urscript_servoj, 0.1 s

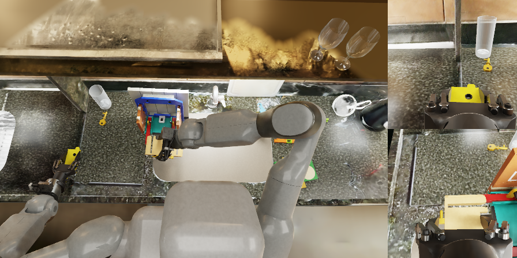R joints 59 76 -102 113 106 -21 -3, 346 140 115, 4 49 -87, 100 -5 2, 79. L joints 0 26 84 -112 -77 -22 0, 334 517 73, 88 -3 -48, -3 -100 1, 55. Camera 50 -5 1217, 33 -1 -94, 1 -100 1
servoj([1.0314, 1.3292, -1.7734, 1.9774, 1.8539, -0.3699, -0.0499]) # right
rq_move(29) # right
servoj([0.0021, 0.4461, 1.4619, -1.9607, -1.3406, -0.3895, 0.0041]) # left
rq_move(99) # left

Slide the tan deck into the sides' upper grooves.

servoj([1.0157, 1.3482, -1.7658, 1.9521, 1.8554, -0.3678, -0.0544]) # right
rq_move(66) # right
rq_move(134) # left
